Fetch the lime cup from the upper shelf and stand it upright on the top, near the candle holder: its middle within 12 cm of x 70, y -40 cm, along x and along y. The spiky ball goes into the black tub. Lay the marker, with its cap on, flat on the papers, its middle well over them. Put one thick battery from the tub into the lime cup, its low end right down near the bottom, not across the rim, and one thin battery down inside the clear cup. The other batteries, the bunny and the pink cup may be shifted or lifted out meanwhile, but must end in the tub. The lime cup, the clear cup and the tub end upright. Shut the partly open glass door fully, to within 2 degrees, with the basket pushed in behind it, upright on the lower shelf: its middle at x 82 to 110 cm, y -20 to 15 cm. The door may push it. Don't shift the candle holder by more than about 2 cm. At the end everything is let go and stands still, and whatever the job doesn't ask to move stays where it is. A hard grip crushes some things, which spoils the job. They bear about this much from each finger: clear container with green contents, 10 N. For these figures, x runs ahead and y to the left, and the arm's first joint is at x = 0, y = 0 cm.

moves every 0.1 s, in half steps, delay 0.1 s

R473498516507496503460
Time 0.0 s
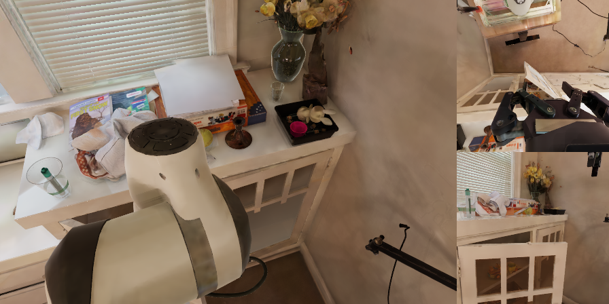C550 R474640294490599494407488466088e537576193

R448494534513494506460
R406490559522488510460
R374486575529484513460
R353484588533480515470
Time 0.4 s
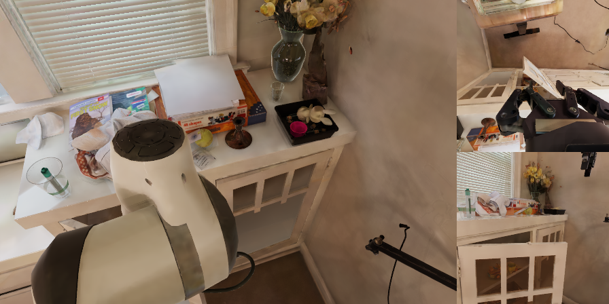C550 R466640300487599502408489462059e536575195

R345482593535478516481
R342480598535478516491
R345478602535478516500
R344478603535478516500
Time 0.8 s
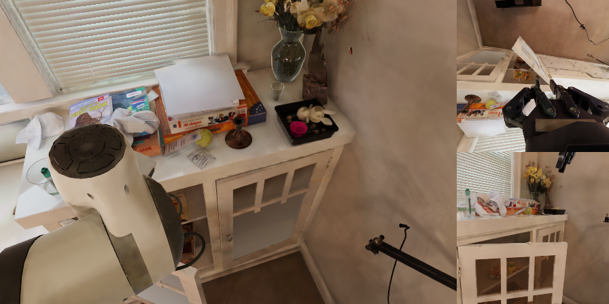C550 R444638312478595520413490452034e530573203

R346478604536478514500
R345480606538478513500
R344480608538476513500
R351480604536478512500
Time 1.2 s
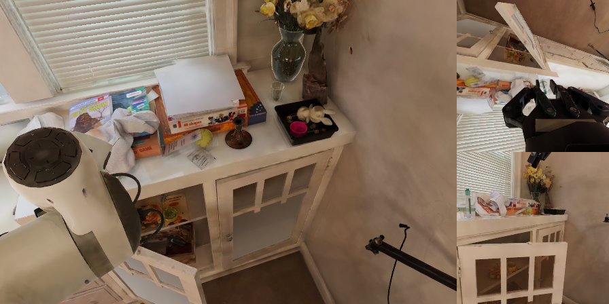C550 R421635326466588534419492442034e521572214

R357480600535478511500
R381482585530482507500
R403484570524486506500
R439488549516490503500
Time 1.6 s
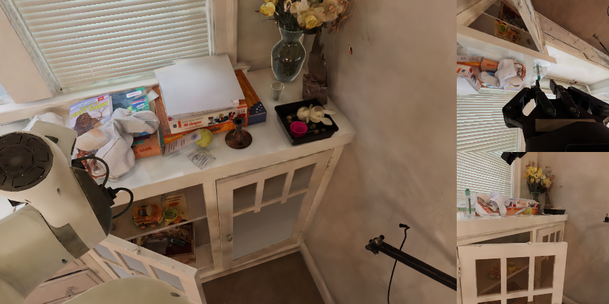C550 R400633340457578545426497433034e511574226

R465488530511494500500
R483488519507496499500
R491488511505496498500
R492488507
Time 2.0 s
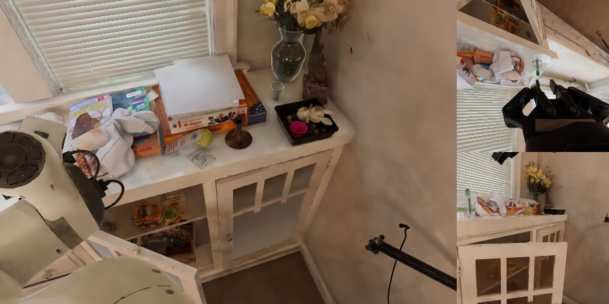C550 R396633343455576547427499432034e508575230

R493492506
R496496505
R497498503
hold
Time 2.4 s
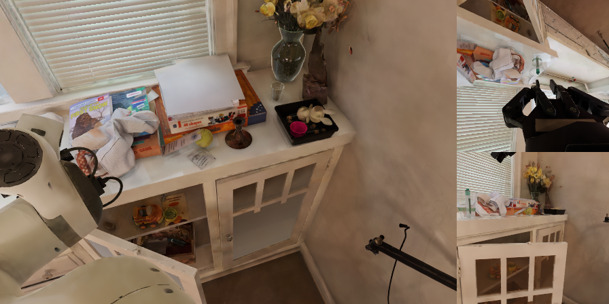C550 R396632343455576547427500431034e508575230

hold
hold
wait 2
R486520516497500497500
R470538533494500495500
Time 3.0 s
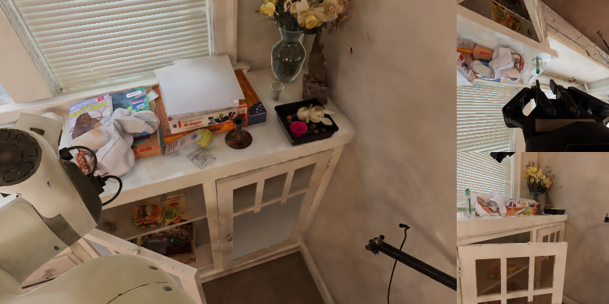C550 R395632344455576547428501431034e506576233

R446566557489502491500
R429584576487502490500
R418590586485502489500
R414592591485504489500
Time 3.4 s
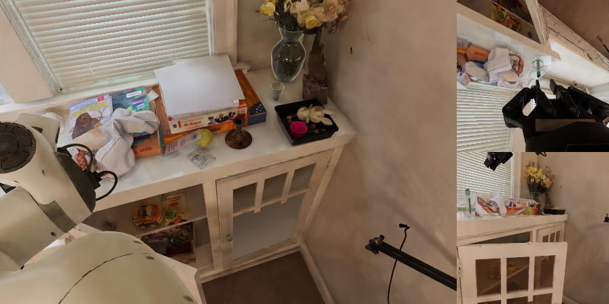C550 R388643351459580543429502430034e499581241

R423574579487504490500
R434556569490506493500
R457528547493506497500
R476508529496506498500
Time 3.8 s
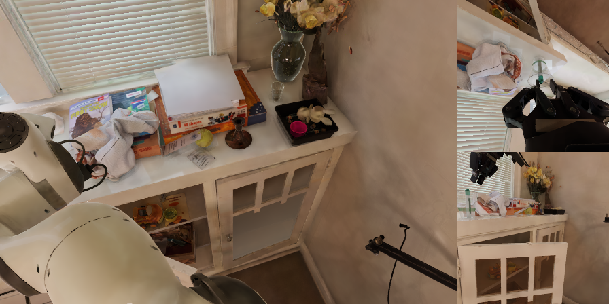C550 R379654361463584539429501429034e490590253

R489496515496506498500
R498492505498506499500
R501494503498506499500
R504498502498506499500
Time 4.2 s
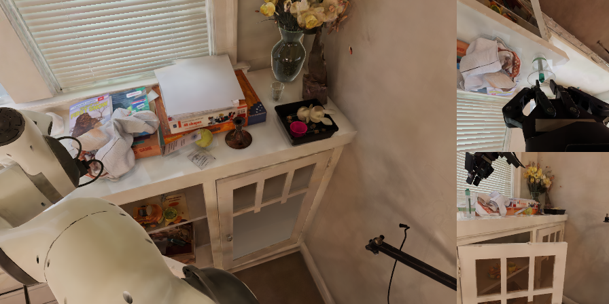C550 R377654362463585539429501430034e487594256

hold
hold
hold
hold
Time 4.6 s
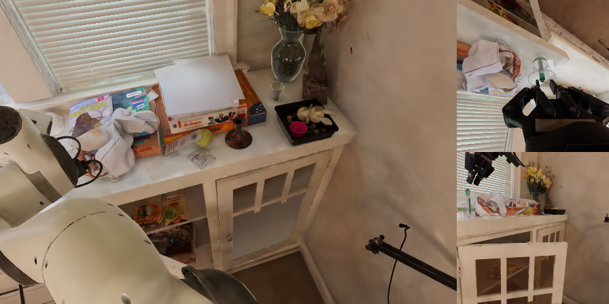C550 R377654363464585539427501431034e487594255

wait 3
R490514507
R482528516
R478538521
R475542526
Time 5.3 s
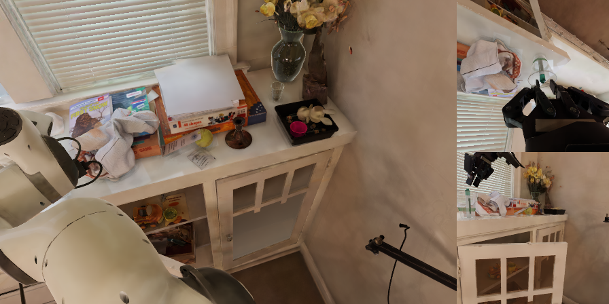C550 R377656363465585538427501431034e486595256

R476538524
R476532524
R481518518
R487508514
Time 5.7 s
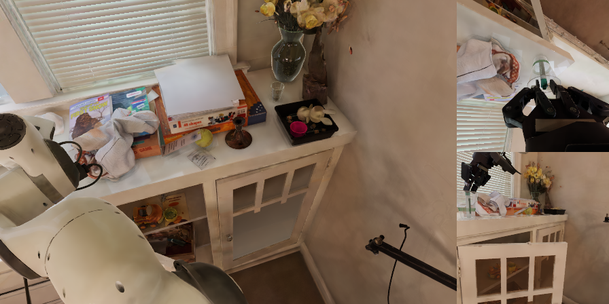C550 R374663366466586538427501431034e483599259

R491498509
R494494508
R495494506
R496496505
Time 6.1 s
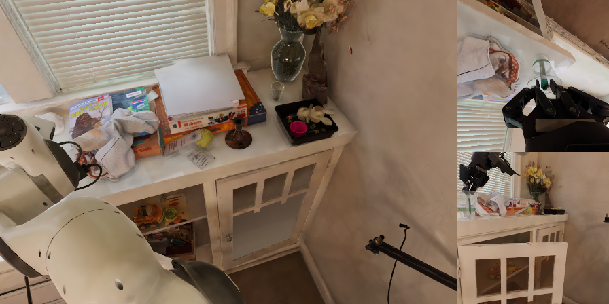C550 R373663367465586538427501431034e482601260

R496498505
R497500503
hold
hold
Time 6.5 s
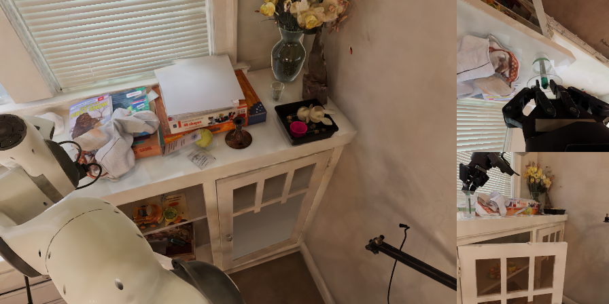C550 R373663367464585539427501431034e482601260

hold
R501500498500500500466
R501500498498500499466
R501500498498500499470
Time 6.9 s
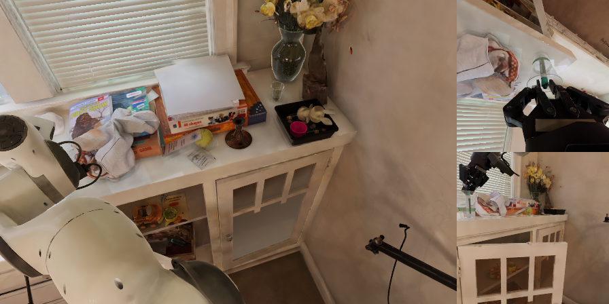C550 R372663367464585539427501431025e482601260

R503500499498500499480
R503500499498500499481
R503500499498500499481
R504470495501500503481
R508442493505500504490
R512404488510500511490
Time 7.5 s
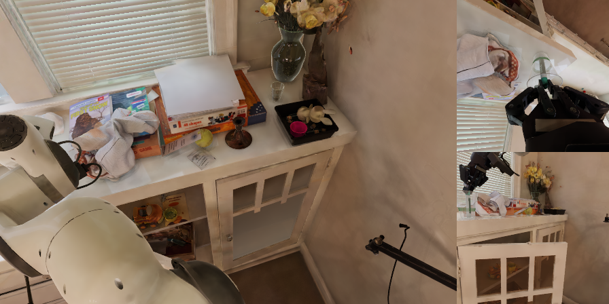C550 R372662367464585539427501431019e482600260

R518376480514500513490
R526360470517500516490
R535360461518500519490
R545380463519496515490
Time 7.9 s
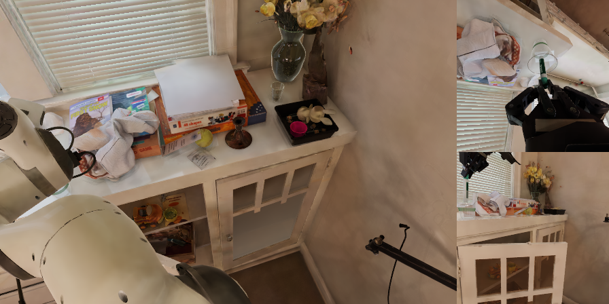C550 R372644368458578546427501432019e485595256

R553404469520494509490
R573440489525482494490
R589466507529472478490
R618488535542458460490
